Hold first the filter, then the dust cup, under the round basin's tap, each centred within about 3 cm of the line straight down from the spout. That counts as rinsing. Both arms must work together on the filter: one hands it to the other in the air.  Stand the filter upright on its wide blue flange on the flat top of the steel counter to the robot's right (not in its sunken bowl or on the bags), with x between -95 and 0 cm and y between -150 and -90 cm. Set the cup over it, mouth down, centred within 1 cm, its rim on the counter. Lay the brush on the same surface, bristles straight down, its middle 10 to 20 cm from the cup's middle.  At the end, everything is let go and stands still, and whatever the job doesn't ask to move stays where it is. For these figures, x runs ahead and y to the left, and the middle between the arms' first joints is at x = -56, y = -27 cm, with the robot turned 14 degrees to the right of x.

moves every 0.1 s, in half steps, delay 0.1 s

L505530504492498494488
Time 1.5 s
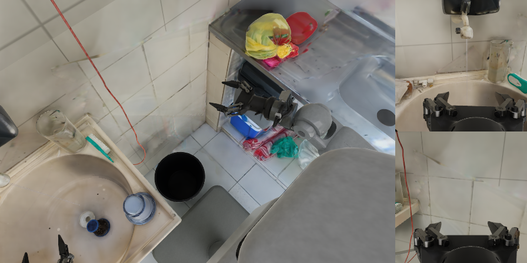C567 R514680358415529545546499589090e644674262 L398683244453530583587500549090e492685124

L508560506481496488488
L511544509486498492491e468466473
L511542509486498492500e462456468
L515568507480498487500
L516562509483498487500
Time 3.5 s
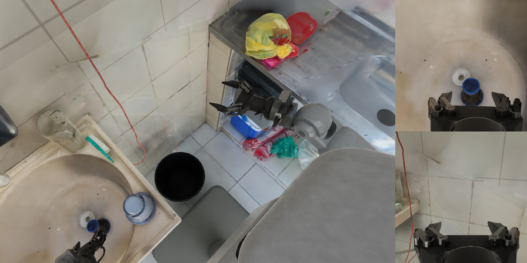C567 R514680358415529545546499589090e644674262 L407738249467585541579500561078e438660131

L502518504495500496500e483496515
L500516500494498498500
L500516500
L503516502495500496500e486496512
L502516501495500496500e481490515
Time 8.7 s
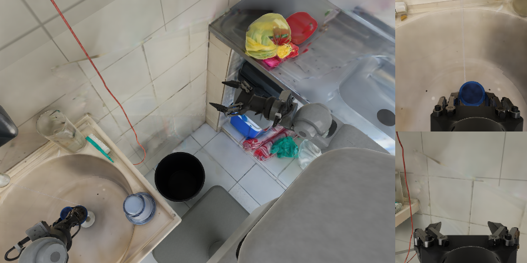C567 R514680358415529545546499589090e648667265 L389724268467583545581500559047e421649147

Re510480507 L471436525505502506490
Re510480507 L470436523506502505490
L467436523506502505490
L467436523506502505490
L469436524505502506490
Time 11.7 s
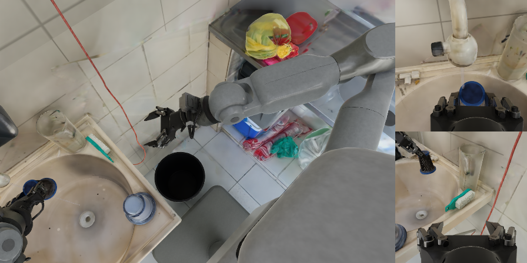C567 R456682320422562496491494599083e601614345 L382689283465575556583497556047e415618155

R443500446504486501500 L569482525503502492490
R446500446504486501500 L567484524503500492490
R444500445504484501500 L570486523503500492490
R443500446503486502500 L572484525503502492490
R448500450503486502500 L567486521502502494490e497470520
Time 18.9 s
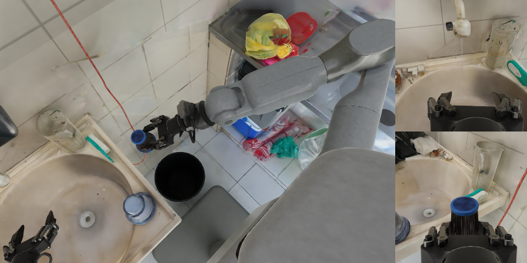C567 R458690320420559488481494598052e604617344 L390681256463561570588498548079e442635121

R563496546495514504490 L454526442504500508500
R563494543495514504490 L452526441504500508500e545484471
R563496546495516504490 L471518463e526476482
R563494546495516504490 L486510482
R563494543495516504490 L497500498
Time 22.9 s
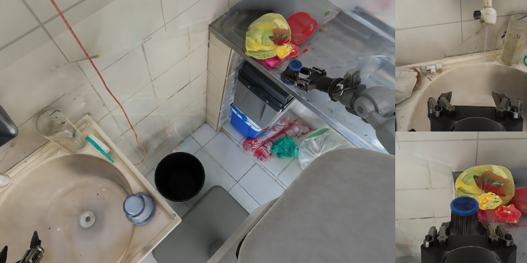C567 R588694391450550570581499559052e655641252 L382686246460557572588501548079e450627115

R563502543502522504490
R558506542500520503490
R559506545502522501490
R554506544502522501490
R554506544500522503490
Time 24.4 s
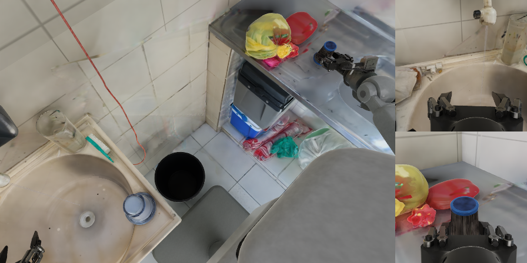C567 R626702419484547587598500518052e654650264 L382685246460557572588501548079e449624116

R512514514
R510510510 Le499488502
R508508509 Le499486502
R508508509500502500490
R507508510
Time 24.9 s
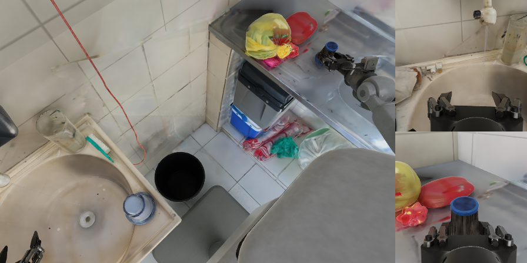C567 R629705422485548587599500517052e654651267 L382685246460557572588501548079e449623116

R506508509
R504504508
R502502504
R498498503
R496498502
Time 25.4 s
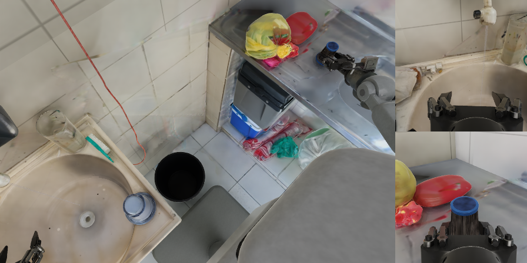C567 R631707423486548587599500516052e654652268 L382686246460557572588501548079e449623116

R496498502
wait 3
R500504500
R501508498
R501510498
R503510500
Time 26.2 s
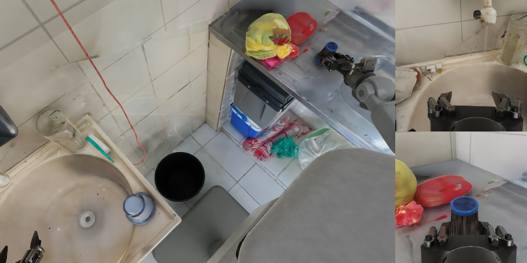C567 R630708423485547587599500517052e654652268 L382685246460557572588501548079e449623116

R503510500
R503510500
R500510500
R500510500
R501510498
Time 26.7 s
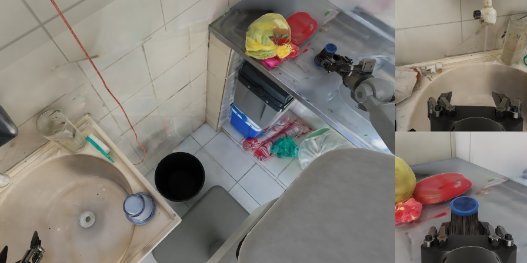C567 R630709423485547587599500517052e654652268 L382685246460557572588501548079e449623116

R501512498
R500500500
R500500500500500500490
hold
hold
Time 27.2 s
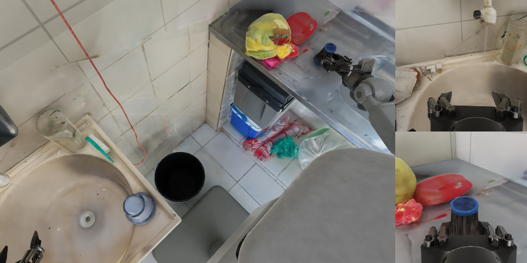C567 R630709424485546587599500517052e653653269 L382685246460557572588501548079e449623116

hold
hold
R503502500500500500539
R501502498500500500539
R501500498500500500535
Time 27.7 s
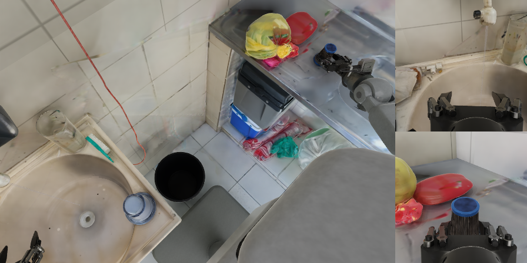C567 R630709423485546587599500517074e653653269 L382685246460557572588501548079e449623116

R501500498500500500516
hold
hold
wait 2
R503468472
R508436443
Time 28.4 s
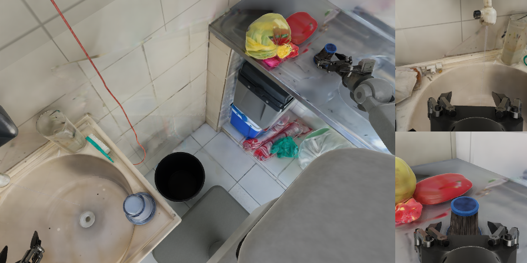C567 R630707422485546587599500517089e654652265 L382685246460557572588501548079e449623116

R516420427
R520420425
R515452454
R509484482
R501502496
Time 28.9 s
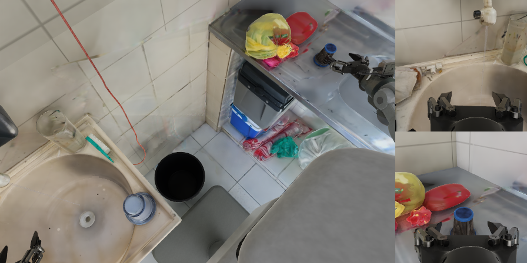C567 R632693409485546588599500517089e654647252 L382685246460557572588501548079e449623116

hold
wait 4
R482496491500494500500
R462492484498488499500
R445488476498484499500
R438484473498480499500
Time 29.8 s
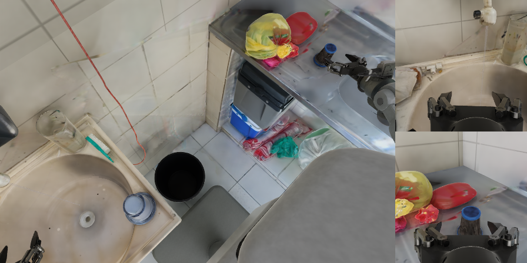C567 R625692406479547586597500524089e654645251 L382685246460557572588501548079e449623116

R454488478498486499500
R456488479498486499500
R442488473498482499500e504468495
R436486471498480499500e504464498
R436488469497478498500
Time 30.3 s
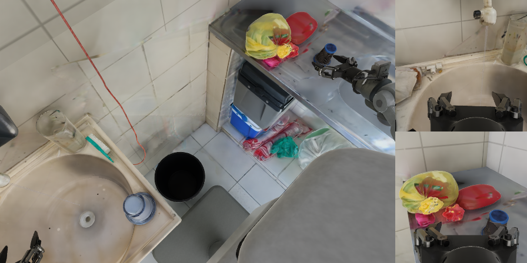C567 R611689400466548581592500538089e654640249 L382685246460557572588501548079e449623116

R435486470498478499500
R436488471500480497500
R434490467498478499500
R433490466498478499500
R436492469500478497500
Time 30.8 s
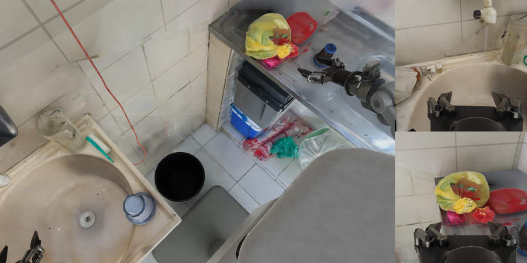C567 R595686392452550572583500555089e655635249 L382685246460557572588501548079e449623116

R433494466500478497500
R433494466498478499500
R431494465500476500500
R433496466501476498500
R431500465500476497500
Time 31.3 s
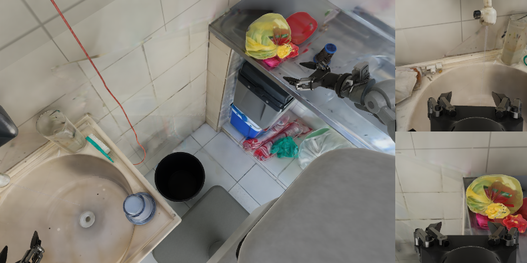C567 R579684383439551561571500570089e655632251 L382685246460557572588501548079e449623116

R431500465498476499500
R432500463500476500500
R432500463501476498500
R434502462500476497500
R431502462500474497500
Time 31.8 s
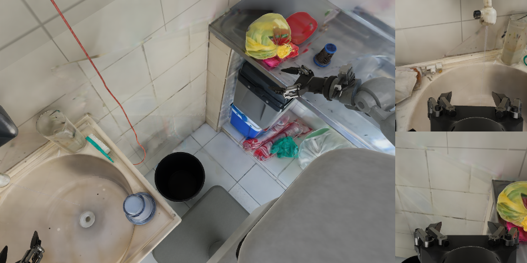C567 R563685373429552547555500583089e656630256 L382685246460557572588501548079e449623116

R431502462500474500500
R431500462500474500500
R432502461498474499500
R430502459500474497500
R432502461501476498500
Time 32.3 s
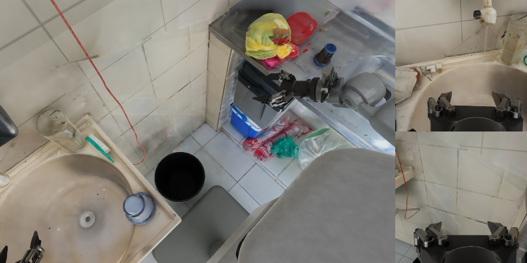C567 R547685364421553531536500593089e657629265 L382685246460557572588501548079e449623116

R433500459500476500500
R433502456498474499500
R433502456500474497500
R434502455501476498500e494510551
R435500453500476500500e494512551
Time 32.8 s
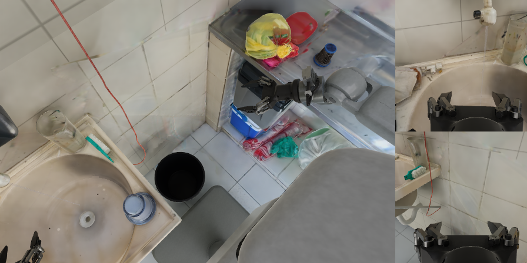C567 R532685354417554514517500599089e656629276 L382685246460557572588501548079e449623116

R435498453500476500500
R436500451501474498500
R436500449501474498500
R438498450500476500500
R440498447500476500500
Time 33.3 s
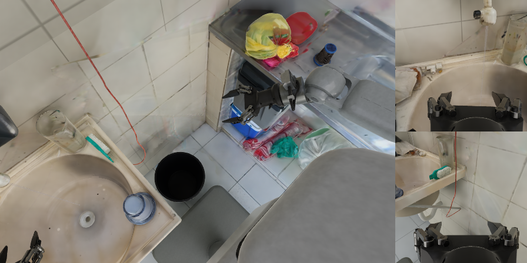C567 R517685342416555498497500600089e653630289 L382685246460557572588501548079e449623116

R441500445501476498500
R441500445501476498500
R443498443500476500500
R444498445500476500500
R445500443501476498500
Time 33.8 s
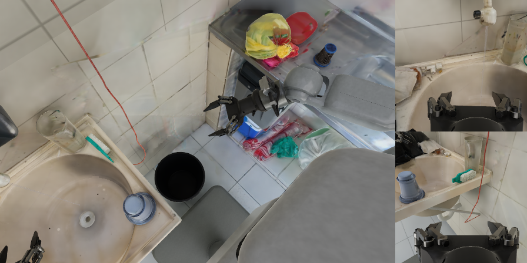C567 R504686329419555481478501598089e648630304 L382685246460557572588501548079e449623116

R445500440501476498500
R446498439502476501500
R448496440502476501500
R448498440501476498500
R448498440501476498500
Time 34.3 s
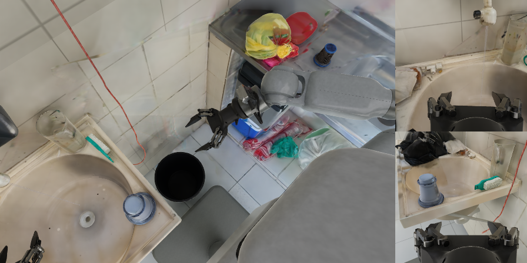C567 R492686315425557466460501592089e638631319 L382685246460557572588501548079e449623116

R447496441502476501500
R448498440502476501500
R448500440500476500500
R451500440500478500500
R451502440501480498500
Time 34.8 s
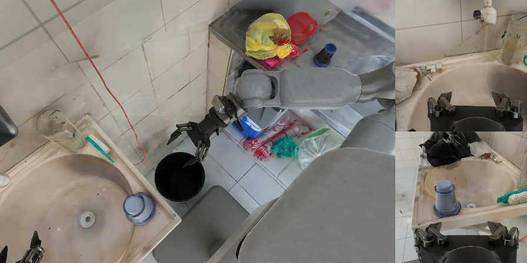C567 R480686301432557453443500582089e623631334 L382685246460557572588501548079e449623116

R452502438501480498500
R454500442502480501500
R469500461502486501500
R476500469500490500500e455488523
R477502470500490500500e456486522
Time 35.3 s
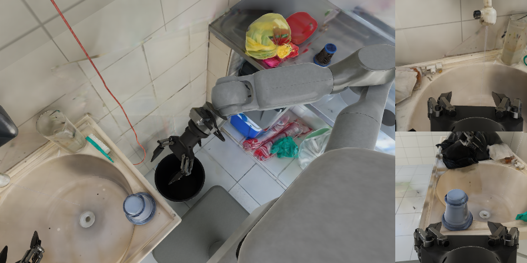C567 R472687290439557445433501574089e608631344 L382685246460557572588501548079e449623116

R476500472502490501500
R480500477502492501500
R485500481
R487500485500496500500
R491500486500494500500
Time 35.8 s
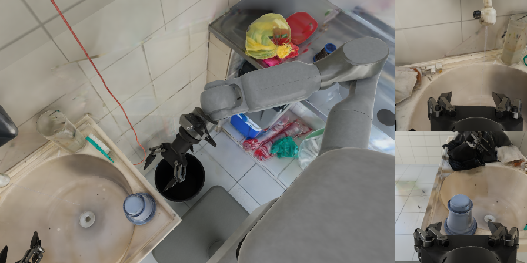C567 R468687284442557442429500571089e600629347 L382685246460557572588501548079e449623116

R490502487
R490502487500496500500
R490500487
R493500492
R497500498
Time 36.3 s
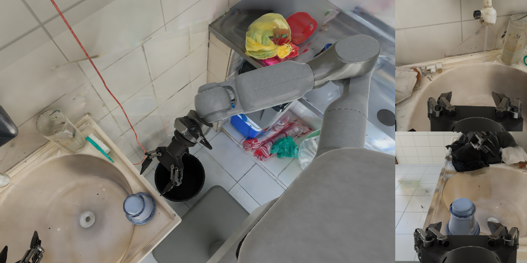C567 R466687281444557440427500569089e596629349 L382685246460557572588501548079e449623116

hold
hold
R490512490
R483522479
R475536461
R471540455
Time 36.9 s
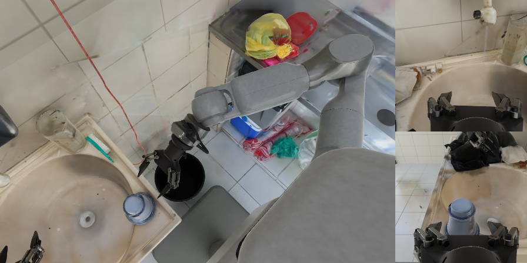C567 R462691279443557441428500569089e592630350 L382685246460557572588501548079e449623116

R479534459
R482526468
R481522473
R482522474
R486518479
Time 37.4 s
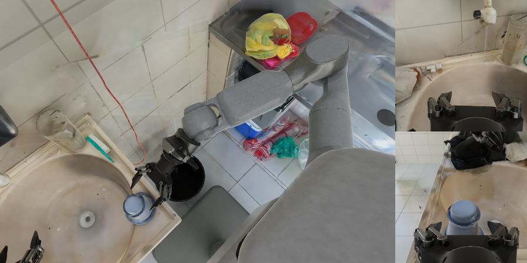C567 R457697271444558441428500569089e583633352 L382685246460557572588501548079e449623116

R489514484
R490510487
R491510488
R491510488
R491510488
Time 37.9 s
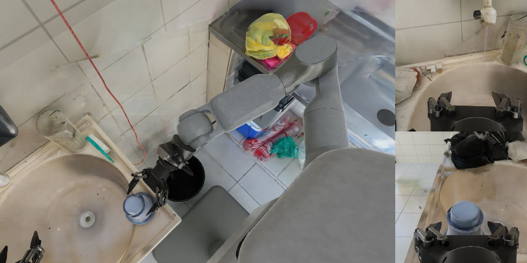C567 R454700269444558440427500569089e578635353 L382685246460557572588501548079e449623116

R493510490
R496506492500498500460
R500502497500498500460e494492501
R500500500500498500460
R500500500500500500460
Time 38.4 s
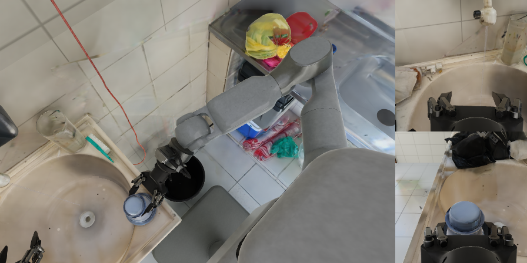C567 R453701267445558440427501568065e575635353 L382685246460557572588501548079e449623116

R500500500500500500460
R500500500500500500460
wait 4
R493458500
R487416500500504500490
R455424506502508504490
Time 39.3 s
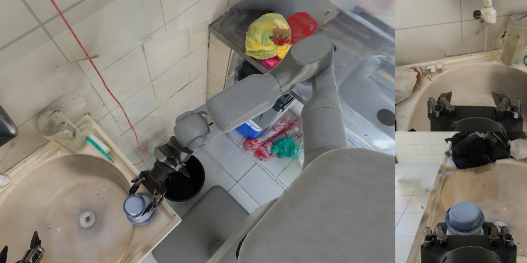C567 R453695267445558440428502569065e573633353 L382685246460557572588501548079e449623116

R433462512502512504490
R427488513502514501490
R428492508500514500490e440480499
R427496507500514500490e437478497
R424498510502514501490
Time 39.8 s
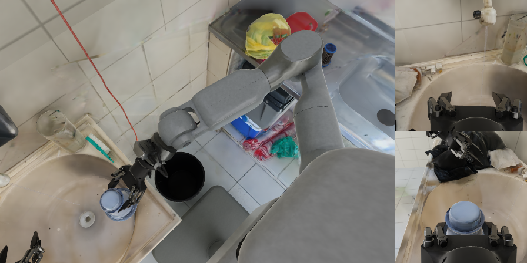C567 R436690270437558448437501578065e563630353 L382685246460557572588501548079e449623116

R426498508502514501490
R427498507500514500490
R425498506499514502490e437486487
R424498507499514502490e435480486
R424500510503514500490
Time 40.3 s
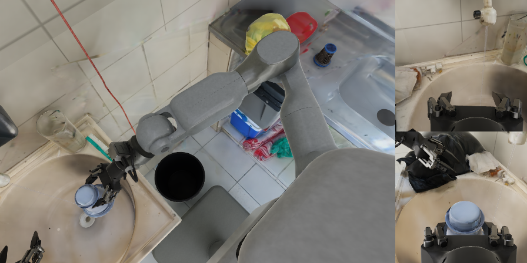C567 R418690273431557457448502585065e548628350 L382685246460557572588501548079e449623116

R424496510502514501490
R425496506502514501490
R425500506500514500490
R426498504500514500490e437488474
R425498506500514500490e439486471
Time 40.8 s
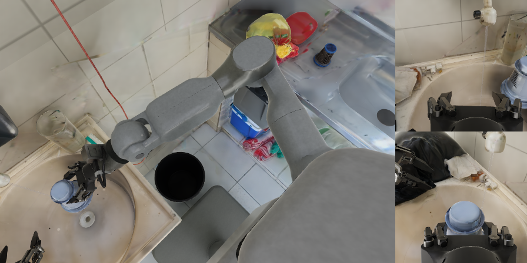C567 R399690276426558467460501592065e534627346 L382685246460557572588501548079e449623116

R424496507502514501490
R428496508500514503490
R453498502499508502490
R464500500500506500490
R465498503500508500490e472494481
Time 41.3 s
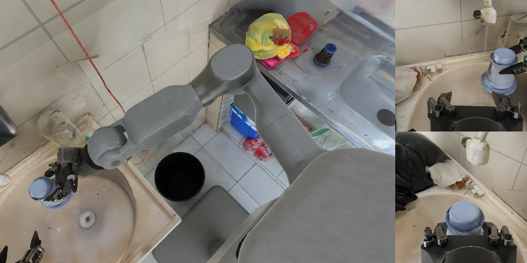C567 R385689278422558474469500595065e523627340 L382685246460557572588501548079e449623116

R463498502500506500490e472492481
R470498503502504501490
R475496503502504501490
R480496503500504500490
R483498502499504502490
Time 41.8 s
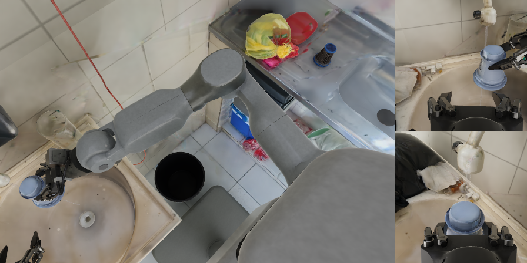C567 R379689279421558478473500596065e518626337 L382685246460557572588501548079e449623116

R483498502
R483500502500504500490
R483498502
R490498500
hold
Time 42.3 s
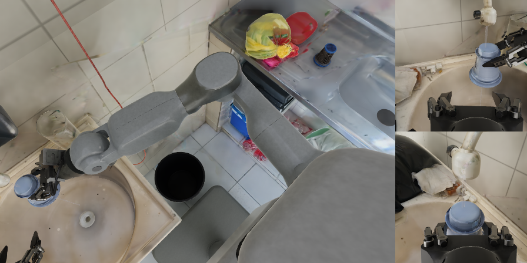C567 R375689280421557480475500597065e516627335 L382685246460557572588501548079e449623116

hold
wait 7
R526492512500502500490
R552484527
R553482533500504500490
R554478539
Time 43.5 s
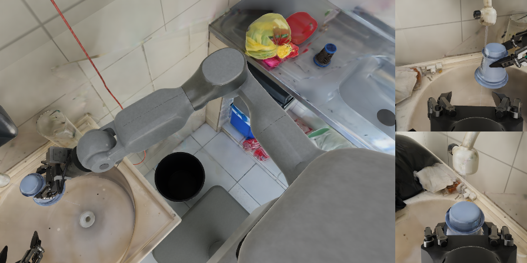C567 R382688283421558481477500597065e522626339 L382685246460557572588501548079e449623116

R560478533500504500490
R559478538
R561478539499504502490
R565480540e568468527
R567480541500504500490e570466523
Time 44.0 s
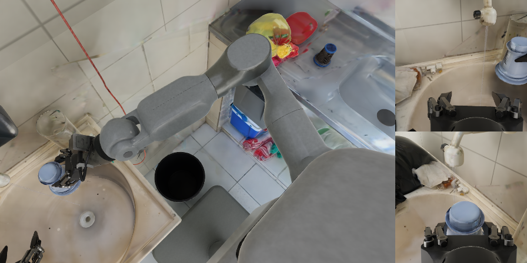C567 R397684290420557482479501598065e536623346 L382685246460557572588501548079e449622116

R566480543503506500490
R567482541 Le499488502
R568486539 Le499486502
R568488542499504502490
R568490542500506503490
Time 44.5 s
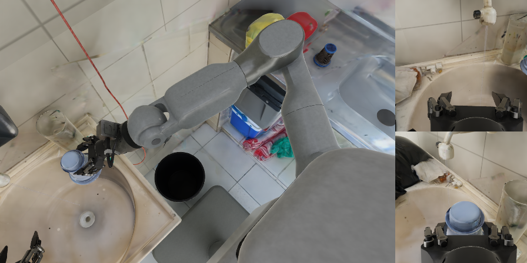C567 R413680298420558484481501598065e553618351 L382685246460557572588501548079e449621116

R567492541e580482508
R567492541500504500490e580478504
R568490542
R568492542500506500490
R568492542500506500490
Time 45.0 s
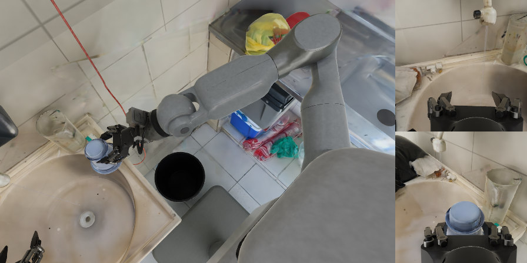C567 R429679307419558487484501599065e573616352 L382685246460557572588501548079e449621116

R570492541502506501490
R568492539
R569494538499506502490 L507502513500498500476
R570492541499506502490e590500478 L515504527498496499476
R568492539500506500490e588500474 L528506536498498496483
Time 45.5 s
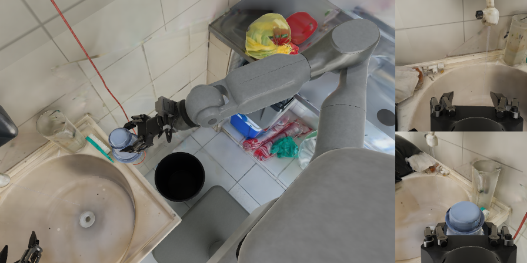C567 R446679315419558489487501599065e593619349 L382686248459558570587501550059e447622117

R567490541500508500490 L530504543498498496500e466508522
R568490539499508502490 L532504550497496498500e458514528
R568492539500508503490 L540508553495496496500
R568492539500510503490 L545510560496496495500
R569492538499510502490 L546508565495494496500
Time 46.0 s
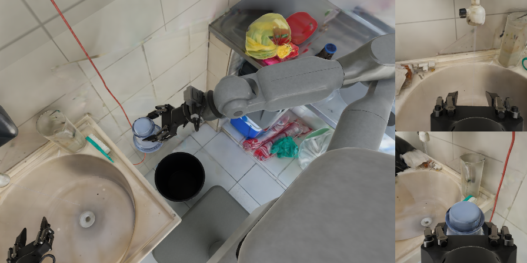C567 R462678324419558494493500600065e614623340 L389688259456562566583500555056e437627125

R568492537499510502490 L546506568495494496500
R566490538499512502490 L547504571498496496500
R568492537499512502490 L543506568496494495500
R566490538500512503490 L545506567495494496500
R566490538500512503490 L543504568497494498500
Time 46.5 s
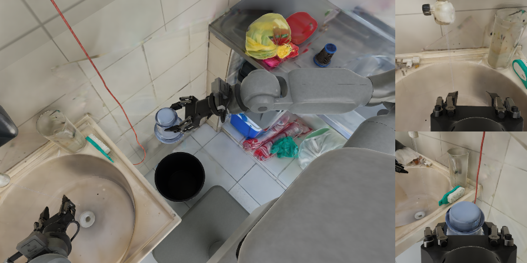C567 R479677332419558500500500600065e631633326 L399691274454567559579500562056e422639143

R568490537499514502490 L542506567498494496500
R568490537499514502490 L541508564496494495500
R568490537500514503490 L539508565494492495500
R566490538500516503490 L540508566495492496500
R569496535499516502490 L540508566495492496500
